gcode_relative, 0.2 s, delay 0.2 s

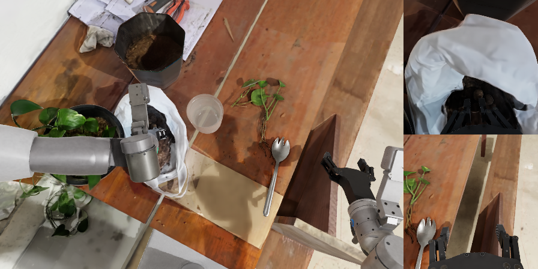R 464 -211 127, 78 16 -60, 18 -98 -3, 72. L 393 261 29, 44 25 -86, 50 -86 0, 14. Camera 217 48 769, 28 10 -95, 36 -93 0

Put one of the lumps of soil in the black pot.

T2 G91 G1 X-8.5 Y-4.2 Z16.8 A0.1 B0.1 C0.0 S7.5
